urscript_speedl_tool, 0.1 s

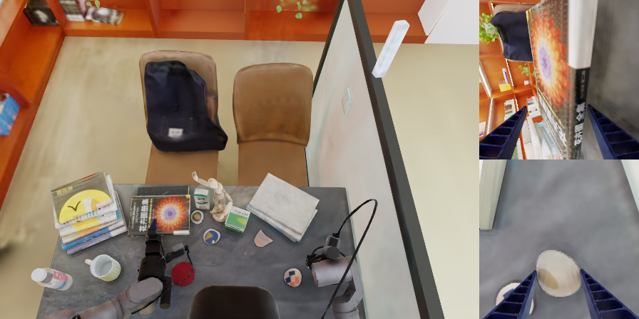R 318 1220 215, 12 95 29, 93 0 -37, 57. L -301 1223 353, -6 42 90, 2 91 -42, 81. Camera 1278, 1 88 47, 100 -1 0

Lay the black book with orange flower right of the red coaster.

speedl(in_tool([0.000, 0.000, 0.000, 0.00, 0.00, 0.00]), a=5) # right
rq_move(146) # right
speedl(in_tool([0.000, 0.000, 0.018, 0.00, 0.00, 0.00]), a=5) # left
rq_move(58) # left
